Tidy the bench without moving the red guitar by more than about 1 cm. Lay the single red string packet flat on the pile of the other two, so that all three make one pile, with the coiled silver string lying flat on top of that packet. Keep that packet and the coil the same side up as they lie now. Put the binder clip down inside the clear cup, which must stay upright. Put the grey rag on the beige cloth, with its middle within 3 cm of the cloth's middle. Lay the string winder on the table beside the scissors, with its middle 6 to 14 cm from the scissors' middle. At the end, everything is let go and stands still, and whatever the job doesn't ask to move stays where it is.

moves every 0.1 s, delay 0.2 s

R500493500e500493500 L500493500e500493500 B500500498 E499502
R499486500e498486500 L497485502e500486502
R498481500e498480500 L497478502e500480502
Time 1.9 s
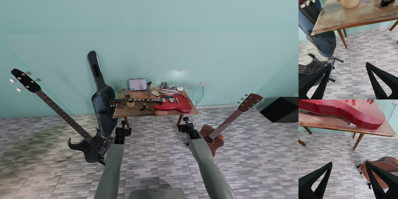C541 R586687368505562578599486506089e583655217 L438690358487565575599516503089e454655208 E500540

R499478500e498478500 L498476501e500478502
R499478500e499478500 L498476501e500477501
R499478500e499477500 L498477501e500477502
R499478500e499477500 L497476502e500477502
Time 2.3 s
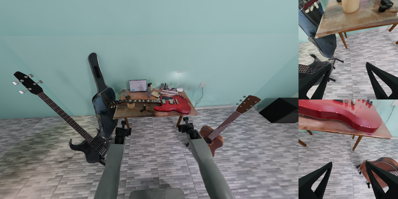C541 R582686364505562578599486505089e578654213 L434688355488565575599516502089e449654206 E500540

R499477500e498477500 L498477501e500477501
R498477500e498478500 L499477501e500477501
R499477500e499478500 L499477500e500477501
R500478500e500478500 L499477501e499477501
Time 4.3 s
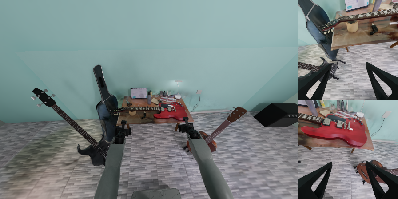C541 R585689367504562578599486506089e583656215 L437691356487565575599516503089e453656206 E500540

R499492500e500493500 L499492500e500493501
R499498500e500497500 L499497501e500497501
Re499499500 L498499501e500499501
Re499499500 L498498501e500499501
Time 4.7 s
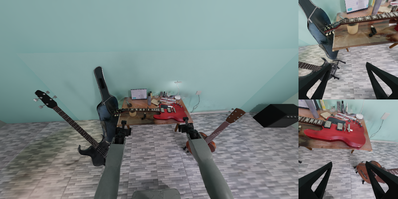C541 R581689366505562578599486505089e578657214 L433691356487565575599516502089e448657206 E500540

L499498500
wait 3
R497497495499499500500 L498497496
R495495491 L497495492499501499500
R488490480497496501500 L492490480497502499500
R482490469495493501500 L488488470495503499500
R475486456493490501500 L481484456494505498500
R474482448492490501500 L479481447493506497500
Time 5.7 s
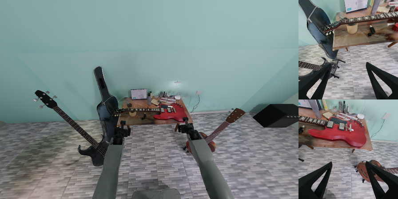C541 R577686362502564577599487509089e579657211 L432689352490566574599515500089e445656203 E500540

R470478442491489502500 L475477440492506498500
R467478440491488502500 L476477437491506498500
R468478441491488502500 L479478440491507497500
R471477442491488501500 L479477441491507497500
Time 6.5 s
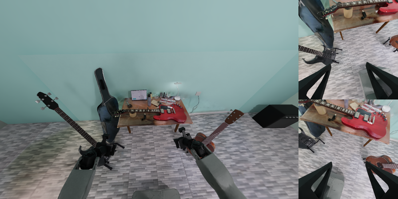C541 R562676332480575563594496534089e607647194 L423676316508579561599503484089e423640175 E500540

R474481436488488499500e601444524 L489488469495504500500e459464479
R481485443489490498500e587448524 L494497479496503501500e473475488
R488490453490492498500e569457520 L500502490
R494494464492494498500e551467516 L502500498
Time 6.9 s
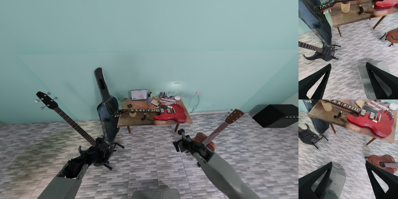C541 R557672323476578558591499540089e626639199 L419671305512583555598500479089e406627167 E500540

R499496477495496498500e533478511
R502498492499498498500e516490505
R502499501
R500500502
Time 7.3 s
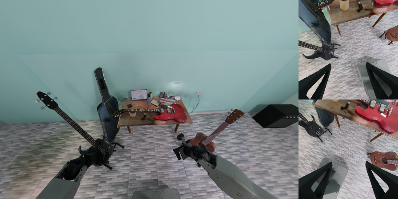C541 R554670312474583549588500547089e640629204 L419671304512583554598500478089e404624166 E500540

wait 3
B505499500
B510498500
B514497499
B518496499
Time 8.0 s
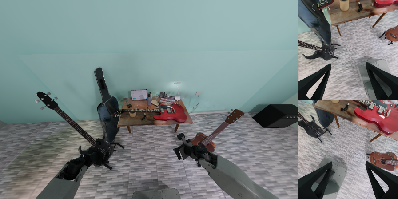C541 R554669312474583550588500547089e641629205 L419670304512583554598500478089e404624166 E500540

B519495499
B520495498
B520495498
B520495498
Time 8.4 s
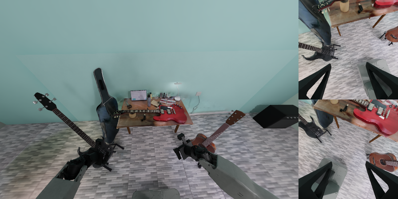C541 R556670310474582550589500546089e643630202 L421672302513583554597500478089e405626164 E500540

B520495499
B520495499
B519495499
B519495498
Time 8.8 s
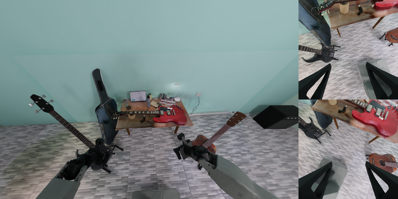C541 R555668310473582550588500547089e643628203 L420670301512583554598500479089e405624163 E500540

B519495498
B520495499
B520495499
B520495499
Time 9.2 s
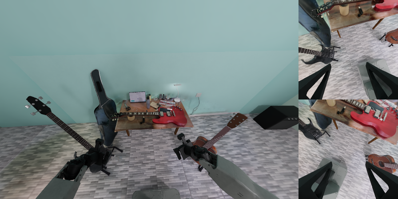C542 R555670310473582549587500549089e644630204 L420671299511583554598500480089e407625160 E500540

B520495498
B520495498
B520495498
B520495499
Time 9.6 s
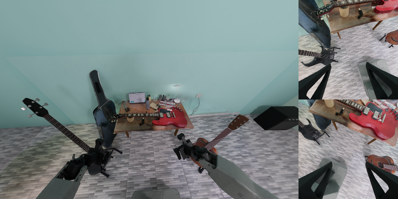C541 R556668312473582550588500548089e645628205 L421669302512583554598500479089e408623163 E500540

B519495499
B519495499
B519495498
B520495498
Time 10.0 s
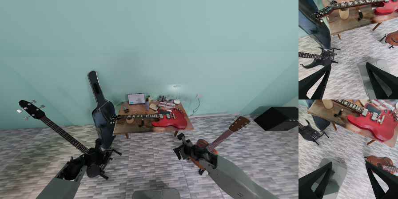C542 R553670313473582550588500548089e641630206 L418671304512583554598500479089e404626166 E500540

B520495498
B520495499
B520495499
B520495499
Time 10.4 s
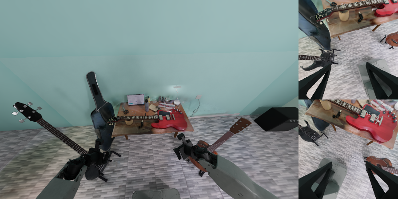C541 R551666313473582550588500547089e639625206 L416667304512583554598500478089e401621166 E500540

B520495499
B520495498
B520495498
B519495498
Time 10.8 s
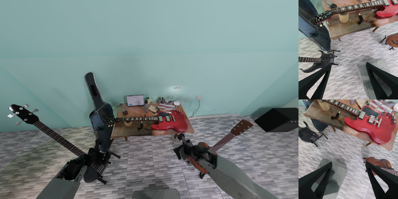C542 R555671311474582550589500546089e641630203 L420672303513583554597500477089e404626165 E500540

B519495499
B519495499
B520495499
B520495499
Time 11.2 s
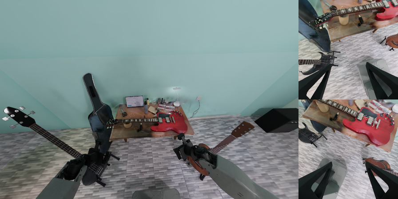C542 R553669310473582550588500548089e641629203 L418670301512583554598500479089e404624163 E500540

B520495498
B520495498
B520495498
B520495499
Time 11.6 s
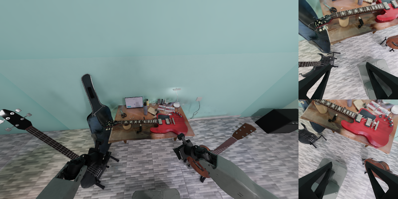C541 R555666311473582550588500547089e643626204 L420668302512583554598500478089e405622164 E500540

B520495499
B520495499
B519495499
B519495498
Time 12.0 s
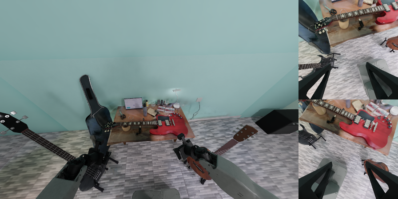C541 R554665308474582550588500547089e641625200 L418667300512583554598500478089e403621162 E500540

B519495498
B520495498
B520495499
B520495499
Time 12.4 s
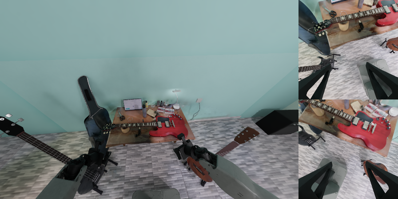C541 R557673314473582550588500547089e644632206 L422674305512583554598500478089e407628167 E500540

B520495499
B520495498
B520495498
B520495499
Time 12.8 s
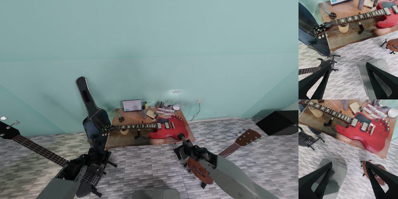C541 R555665310473582550588500547089e642625203 L420666301512583554598500478089e405620163 E500540

B520495499
B519495499
B519495498
B519495498
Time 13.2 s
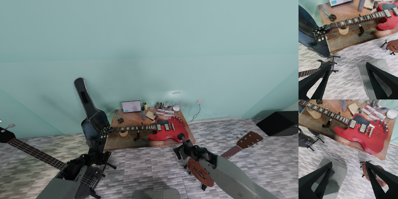C542 R552670310474582550588500547089e639629202 L417671301512583554598500478089e401625163 E500540

B520495498
B520495499
B520495499
B520495499
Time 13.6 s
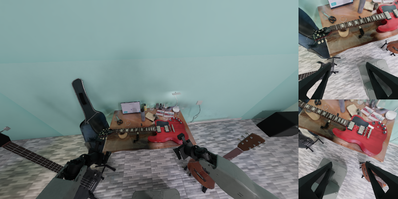C541 R555669311474582550588500547089e642628203 L420670303512583554598500478089e404624165 E500540

B520495498
B520495498
B520495498
B520495499
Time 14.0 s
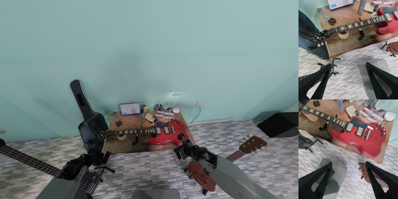C542 R555670309473582550588500548089e642629202 L419671300512583554598500479089e405625162 E500540

B520495499
B519495499
B519495498
B519495498
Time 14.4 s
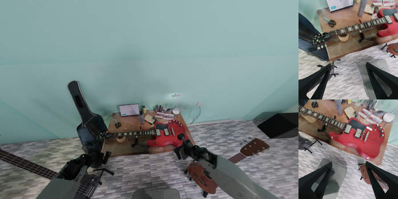C542 R552667310473582550588500548089e640627203 L417669301512583554598500479089e402623163 E500540

B520495498
B520495499
B520495499
B520495498
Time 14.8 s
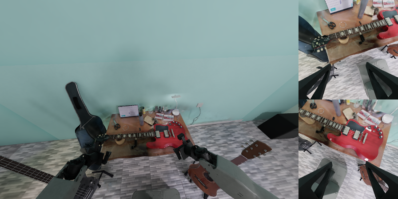C542 R553671314473582550588500547089e640631206 L418672305512583554598500479089e403626166 E500540

B520495498
B520495499
B520495499
B520495499
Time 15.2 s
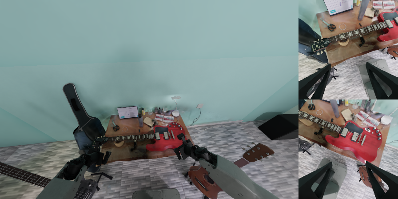C542 R555669310473582550588500548089e643629203 L420671300512583554598500479089e406625162 E500540

B519495498
B519495498
B519495498
B520495499
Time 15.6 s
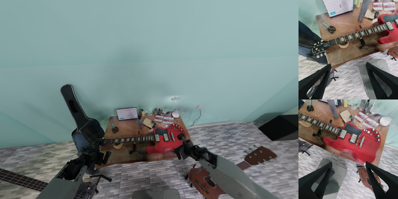C541 R549669307474582550588500547089e636629199 L414670299512583554598500478089e399624161 E500540

B520495499
B520495499
B520495498
B520495498
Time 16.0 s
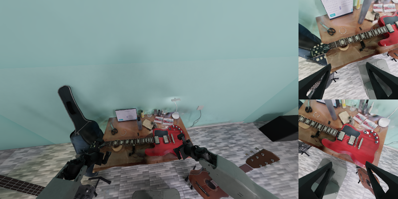C542 R552667311474582550588500547089e639627203 L417668303512583554598500478089e401622165 E500540

B520495498
B520495499
B520495499
B520495499
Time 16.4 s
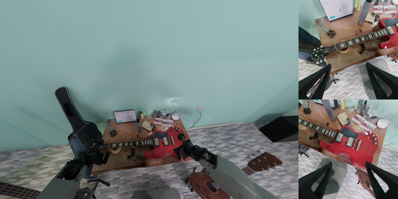C542 R559672307473582550588500548089e647631200 L424673298512583554598500479089e409627160 E500540

B519495498
B519495498
B519495498
B520495499
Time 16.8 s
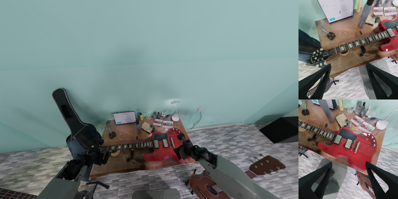C541 R553667308474582550588500547089e640626200 L418668300512583554598500478089e403622162 E500540

B520495499
B520495499
B520495499
B520495498
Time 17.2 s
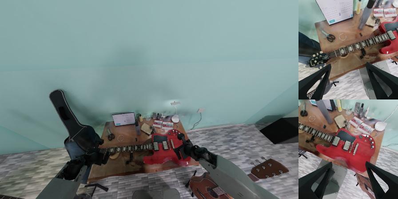C541 R553667309474582550589500546089e639627200 L418668301513583554597500477089e402622163 E500540

B520495498
B520495498
B520495498
B520495499
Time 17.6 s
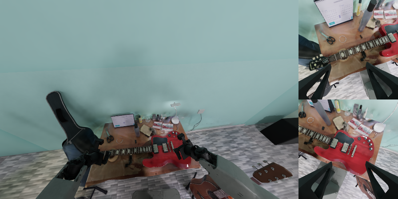C542 R555669311473582550588500548089e643629204 L420670301512583554598500479089e406624163 E500540

B519495499
B519495499
B519495499
B520495498
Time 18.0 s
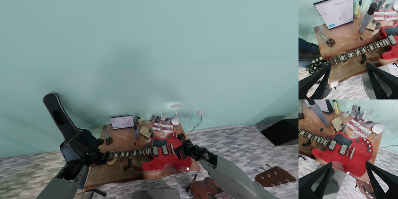C541 R556670313474582550588500547089e643630205 L420672304512583554598500478089e405626166 E500540

B520495498
B520495498
B520495499
B520495499
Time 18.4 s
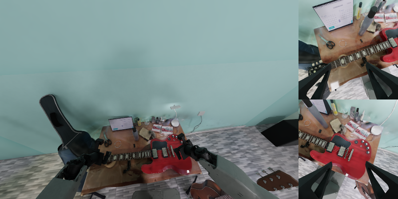C540 R555666313473582550588500548089e643625206 L420667304512583554598500479089e406621166 E500540

B520495499
B520495498
B520495498
B520495499
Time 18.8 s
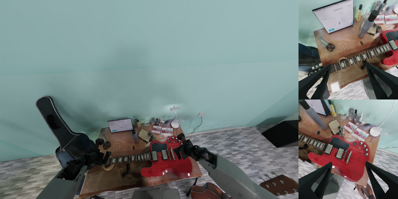C542 R556673309474582550588500547089e643633202 L421674301512583554598500478089e405628163 E500540

B520495499
B520495499
B520495498
B519495498
